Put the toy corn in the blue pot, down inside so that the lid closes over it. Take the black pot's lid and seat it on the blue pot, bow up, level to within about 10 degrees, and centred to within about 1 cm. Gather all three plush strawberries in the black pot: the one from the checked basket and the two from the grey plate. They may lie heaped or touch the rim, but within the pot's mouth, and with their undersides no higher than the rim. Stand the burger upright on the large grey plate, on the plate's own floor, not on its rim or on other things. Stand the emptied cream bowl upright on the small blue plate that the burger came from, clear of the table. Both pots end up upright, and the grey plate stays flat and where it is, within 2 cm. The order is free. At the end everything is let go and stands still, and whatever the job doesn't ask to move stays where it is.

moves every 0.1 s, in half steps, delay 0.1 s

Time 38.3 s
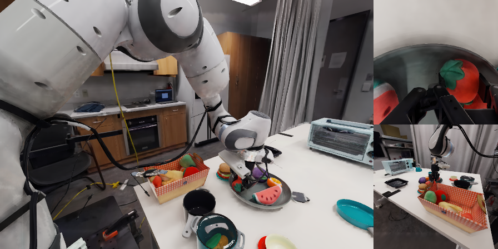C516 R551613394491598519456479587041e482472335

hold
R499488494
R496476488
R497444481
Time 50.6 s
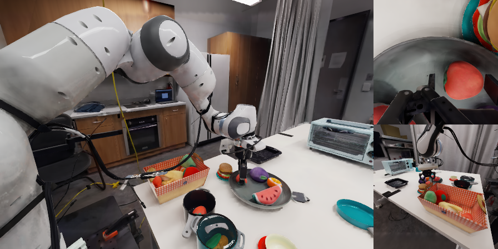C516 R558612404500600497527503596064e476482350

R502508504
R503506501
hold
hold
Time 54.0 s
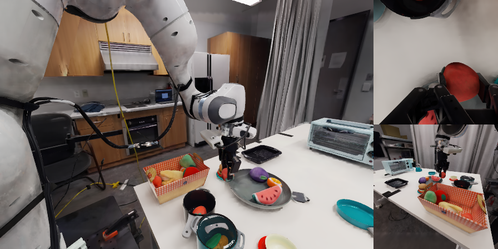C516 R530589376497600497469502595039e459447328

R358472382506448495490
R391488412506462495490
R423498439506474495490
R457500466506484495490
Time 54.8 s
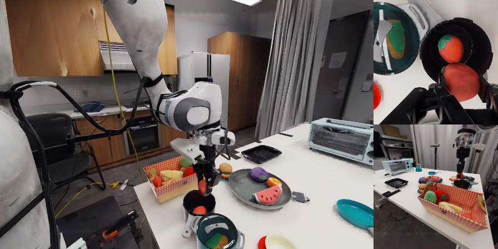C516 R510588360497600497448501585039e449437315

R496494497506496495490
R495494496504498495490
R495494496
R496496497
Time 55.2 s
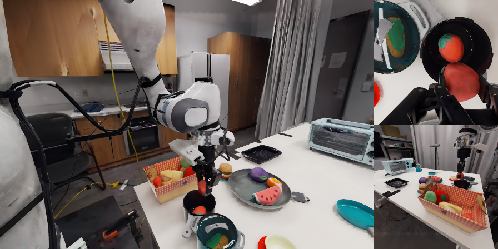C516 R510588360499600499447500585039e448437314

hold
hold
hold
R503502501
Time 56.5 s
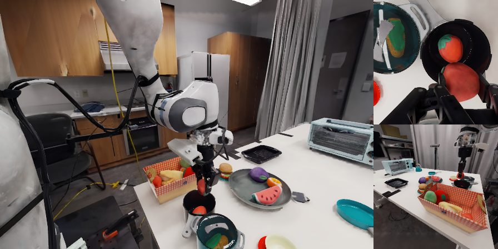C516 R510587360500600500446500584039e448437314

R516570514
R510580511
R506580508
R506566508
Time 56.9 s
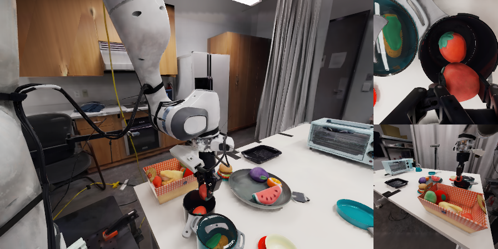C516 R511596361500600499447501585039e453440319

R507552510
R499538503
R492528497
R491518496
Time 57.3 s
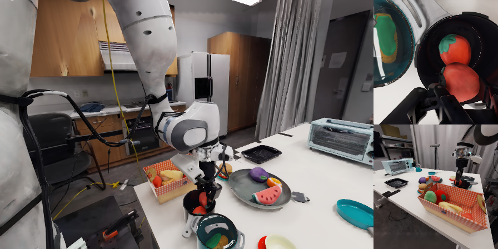C516 R511602361500600499447501585039e457444324

R492512497
R495506498
R496504500
R497504499
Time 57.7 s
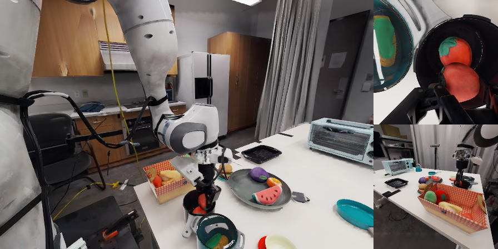C516 R511603361500600499447501585039e458444324

R497504499
R497504499
R497504499
hold
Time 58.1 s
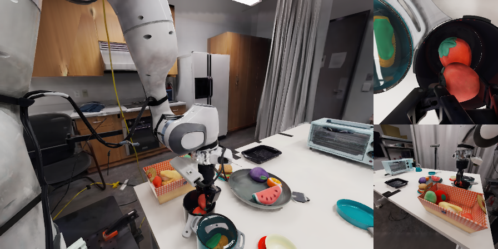C516 R510603360500600500447500585039e458444324

hold
hold
hold
hold
R500498500500500500517
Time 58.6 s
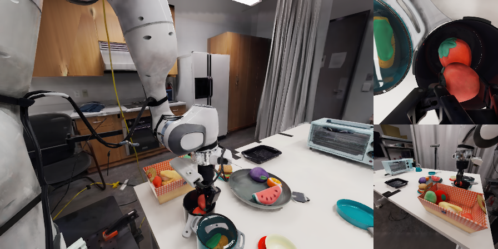C516 R510604360500600500446500584039e458445325

R500498500500500500517
R500498500500500500517
R500498500500500500511
hold
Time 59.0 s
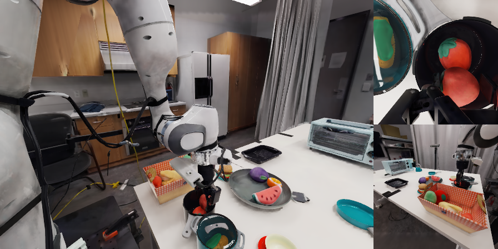C516 R510604360500600500446500584056e458445325

hold
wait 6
R496486497
R490474494
R490436494501498502500
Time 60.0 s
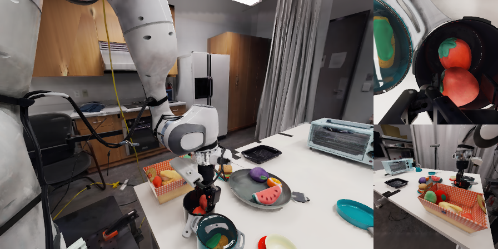C516 R510603361500600500446500584056e456444323

R487402493500496504500
R468372508501482520500
R447356523501470533500
R413374554507452548500
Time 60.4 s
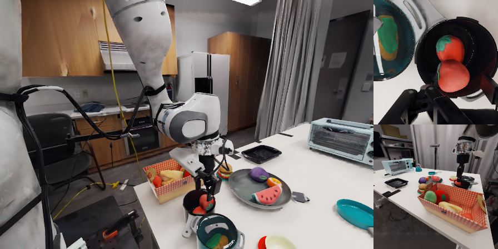C516 R508590362494600500441496581056e451439317

R394400582514442558500
R375448601520438564500
R367488608523436567500
R378524599523444558500
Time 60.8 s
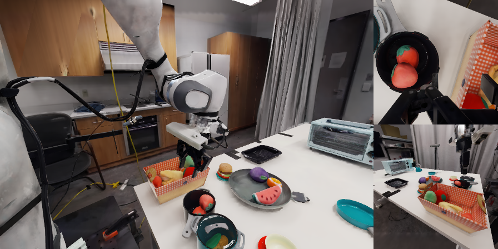C516 R490577374465594504425469559056e446437314

R393550589520452551500
R429556564513468538500
R455554544508478528500
R480536526505488518500
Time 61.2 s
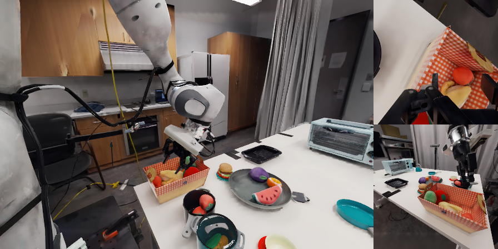C516 R477582384448585504423451541056e451441321

R492516515501494511500
R497502511499498507500
R497494508499498507500
R497494506499498507500
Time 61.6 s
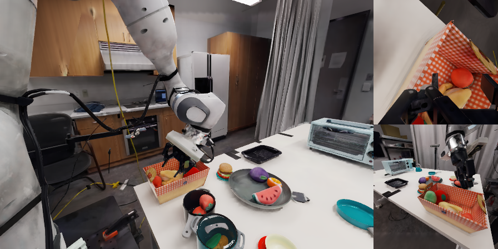C516 R476586386445583504423448537056e455444325

R496494505499500507500
R497498504
hold
hold
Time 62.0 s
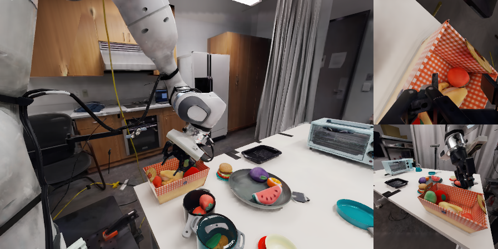C516 R475585386443582504425446537056e455444325

hold
hold
hold
hold
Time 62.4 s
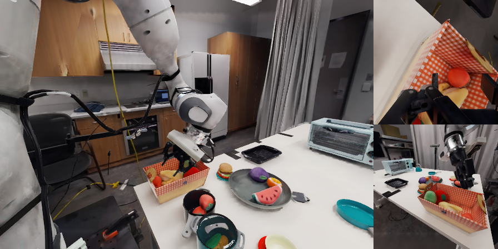C516 R475586386442582503425445537056e456444326

hold
R493508504
R485518506
R463546519497498499500
R442572532
R431596549
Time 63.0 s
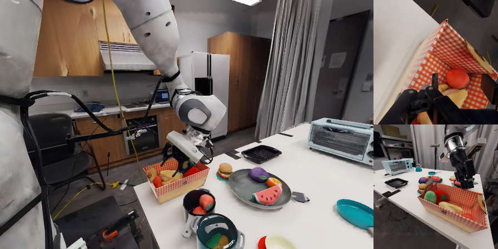C516 R472588388441580503426444538056e457446329

R429610559497498495500
R439602556497498495500
R453590554
R469572545
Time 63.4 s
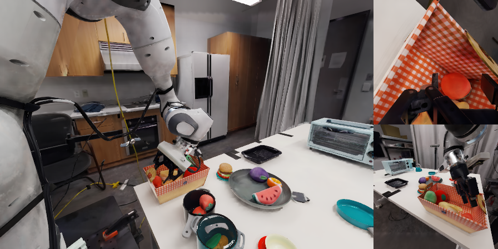C516 R461602395440580501426444537056e459452337

R479558538499502494500
R485544532499502494500
R487536527501502493500
R490530523501502493500
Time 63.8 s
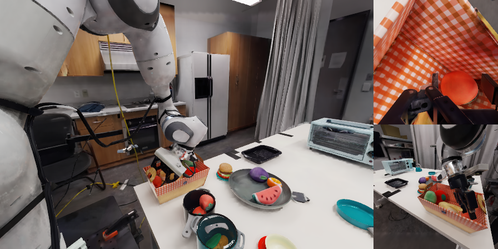C516 R458608399440580501426444537056e460457342

R490526521501502493500
R494520514499502494500
R497516511499502494500
R498512510500502491500
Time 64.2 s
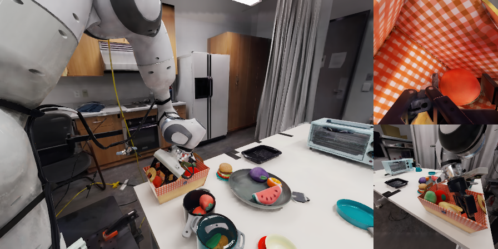C516 R457610400439580501426443537056e461459343

R500510509500502491500
R499510507500502491500
R499508507499502494500
R496508505499502494500
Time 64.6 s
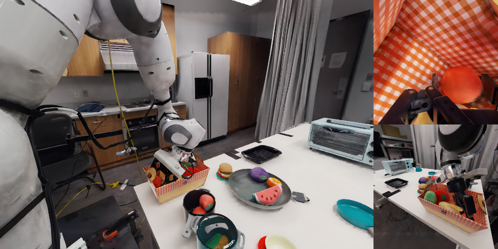C516 R457611401441581502425444537056e461459344

R496506500
R496504497
R497500495
R500498496
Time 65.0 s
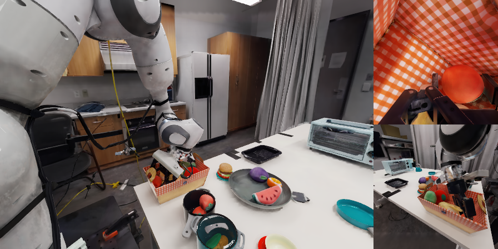C516 R457612402442582502425446537056e460459344

R500498496
R500498496
R500498496
R500498496
R500498496
R500498496
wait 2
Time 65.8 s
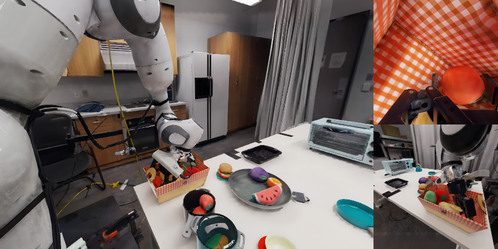C516 R457612401442582502425446538056e460459344

hold
hold
hold
R501498502500500500460
R501498502500500500460
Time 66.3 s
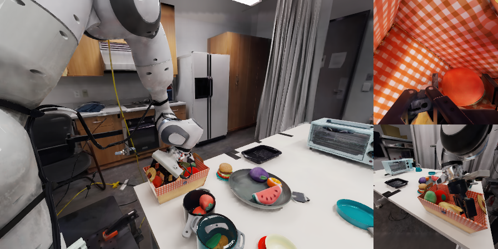C516 R456612401442582502425446538054e460459344

R501498502500500500460
R504498503500500500460
R504498503500500500460
R502498504500500500460
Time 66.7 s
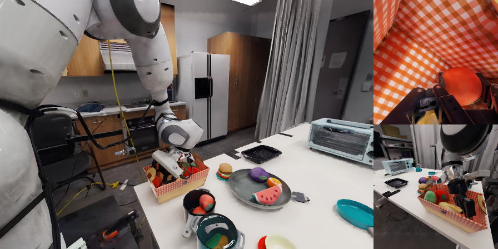C516 R456612401442582502425446538041e460459344

R501498502500500500460
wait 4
R507492496
R512482489
R531456473
R544432455
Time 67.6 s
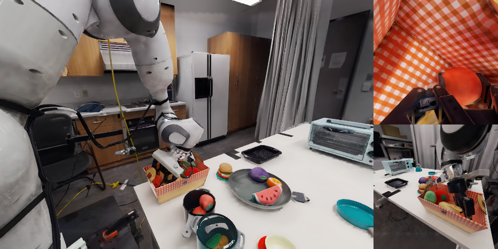C516 R458610401443582503425447538041e460457342

R561400430
R571378416
R575364407495502498490
R575360402492506493490
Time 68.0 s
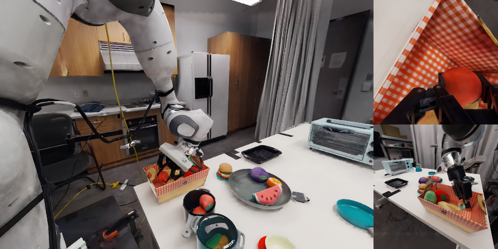C516 R470597393444583503424447539041e458450333

R573366399484520479490
R573372394479532464490
R575392384475546452490
R580410377475554443490
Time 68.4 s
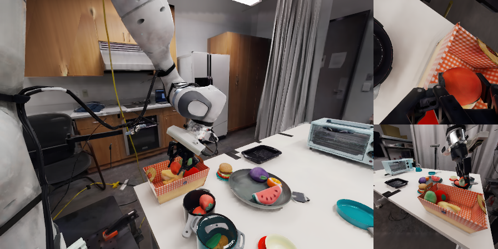C516 R485579379458591501424464554041e449439318

R578462376480558440490
R573506376486556442490
R552554396493548452490
R535586416495542460490
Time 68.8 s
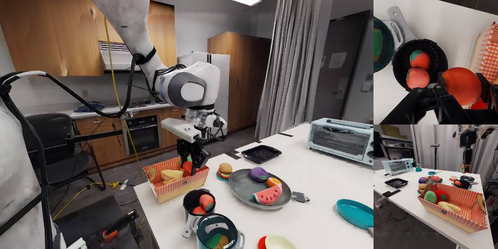C516 R499576362487599500436492577041e440433305

R517582446498528474490
R508570469498518483490
R507546487498508492490
R509528495
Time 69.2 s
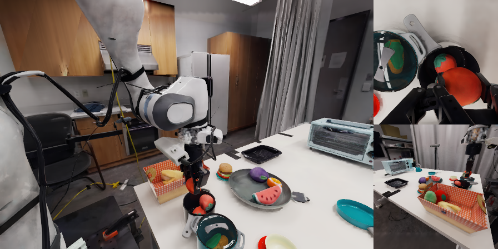C516 R500585355499600501446499584041e441434305

R510516497
R508512498
R508510498
R508510498
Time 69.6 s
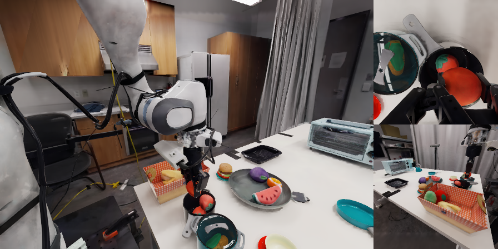C516 R500586355500600501446499584041e442434307

R506508499
R506504499
R505502502
hold
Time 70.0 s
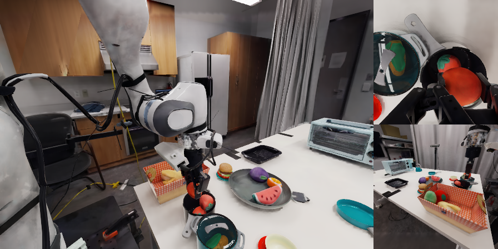C516 R501587355500600500446500584041e443434308

hold
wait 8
R505512504
R514526509
R514550509
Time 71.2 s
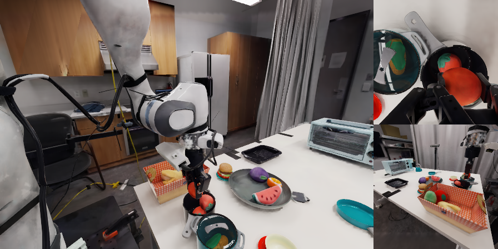C516 R502588355500600500446500584041e445435309

R512570510
R508574507
R504570507
R496554505
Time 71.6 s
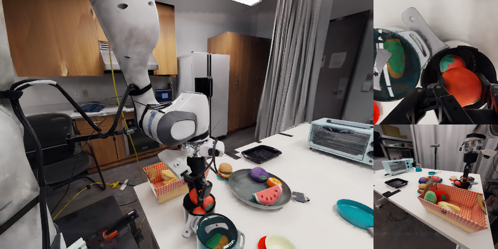C516 R503595355500600499447501585041e449438314

R487540500
R488522499
R492510502
R495504503
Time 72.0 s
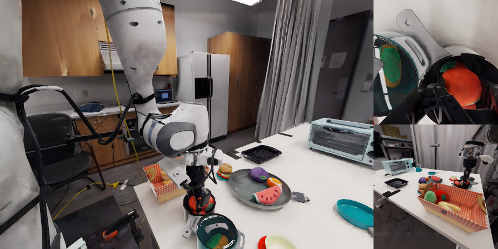C516 R502601354500600498447501585041e453440319

R495502503
R495502503
R495502503
R496502500
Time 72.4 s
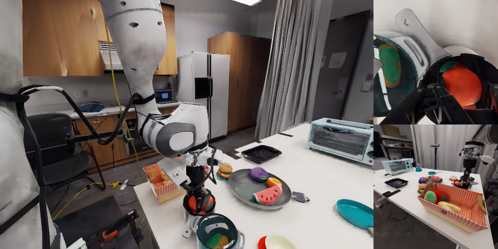C516 R502601355500600499447501584041e454441319

hold
hold
hold
hold
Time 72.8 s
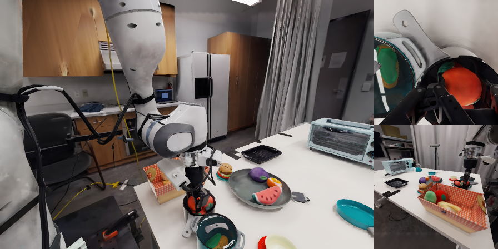C516 R501601355500600500446500584041e454441319

hold
hold
hold
hold
R498500501500500500517
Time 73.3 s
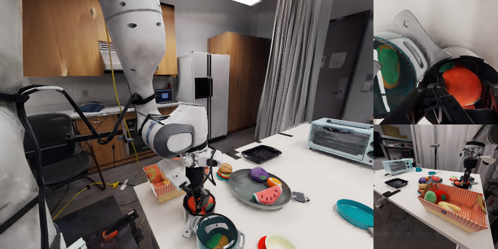C516 R501601354500600500446500584041e454441319

R500500500500500500517
R500500500500500500517
R500500500500500500511
hold
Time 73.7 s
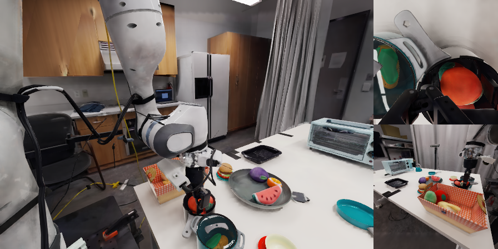C516 R501601355500600500446500584057e454440319

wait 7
R495486498
R490472494
R493436499500504500500
R496402502500508500500
R523388540498522501527
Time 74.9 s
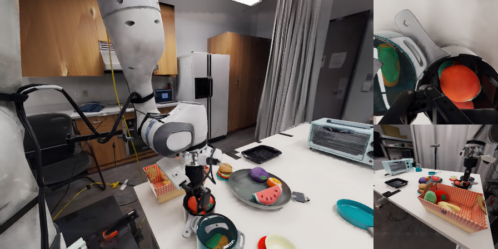C516 R502598355500600501446500584058e451439316

R547384577498534501527
R569410615496550502524
R585442636495558503515
R592478646493568504507
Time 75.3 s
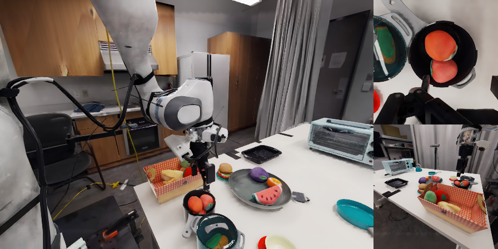C516 R510582369502600503464497593085e447437314

R599506651494572505500
R603530654492576506500
R606540657492578506500
R608546660492576506500
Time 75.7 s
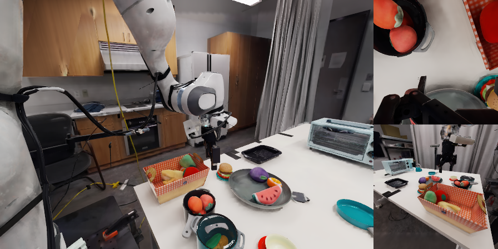C516 R521581388502600504494496600084e453442323

R611546661491572505500
R603544650491560505500
R593542636490550503500
R575534605490536503500
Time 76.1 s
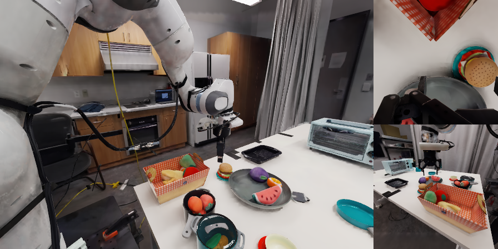C516 R537587412500600504530496595084e464457339

R557524579492526502500
R537512549492516502500
R520502526491510500500
R509494513491508500500
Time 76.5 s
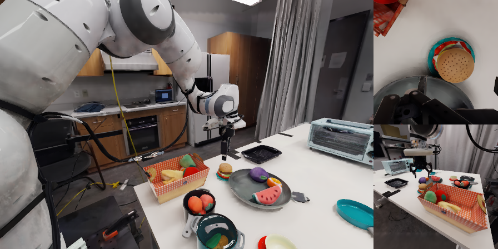C516 R544591421500600503538497593084e468467346

R503490505491506500500
R499490503491506500500
R498490501492504502500
R498492501494504501500
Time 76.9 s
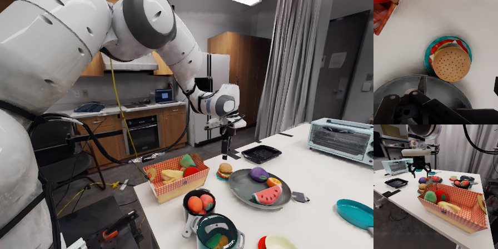C516 R544591422500600502539499592084e468469347

hold
hold
R501504497
R503502496
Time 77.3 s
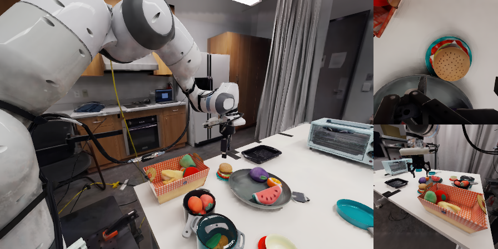C516 R544590422500600500540500592084e468469348

R501502497
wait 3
R505512506
R514524513
R513558511
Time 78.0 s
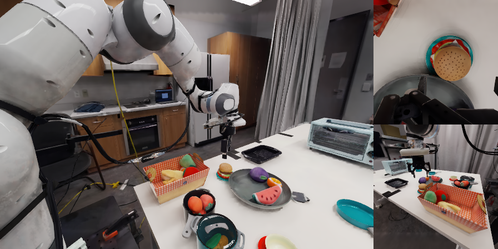C516 R544591422500600500540501592084e468471349

R514590509
R510602506
R512600510
R514580513505500497500
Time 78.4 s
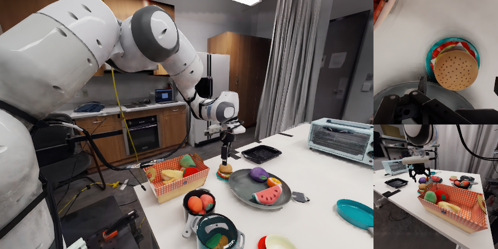C516 R544604421499600497540504592084e470477352

R513560516508500498500
R505538509508500498500
R496526502508500498500
R495514503508500498500
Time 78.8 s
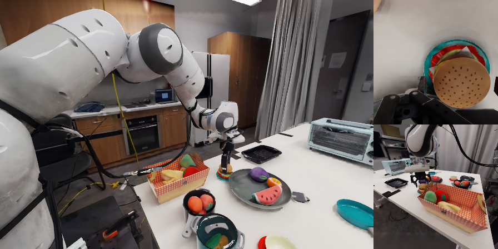C516 R545611421500600496540504592084e471482354

R495508503509500500500
R496504505509500500500
R496502505507500501500
R496502505507498501500
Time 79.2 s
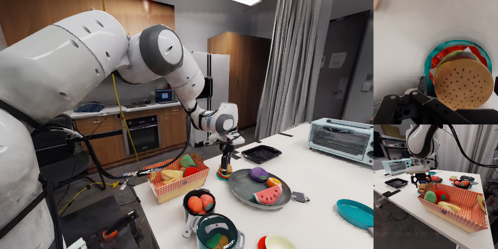C516 R545612421500600497541503591084e472483354

R496502505507498501500
R495500503506498499500
R496500500
R496496497
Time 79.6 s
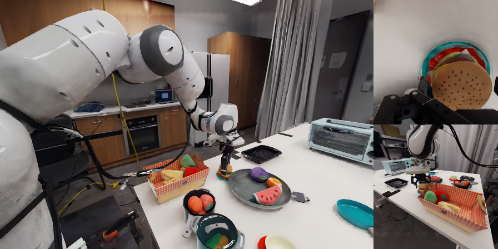C516 R545613422500600499541501591084e472483354

R496492497
R496490497
R497492499
R497496499
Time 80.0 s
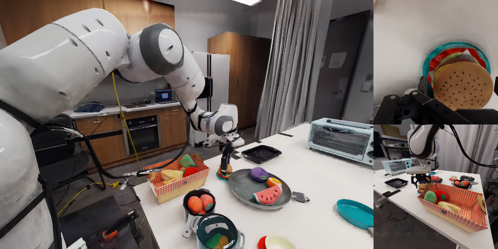C516 R544612421500600500540500592084e472482353

hold
hold
hold
hold
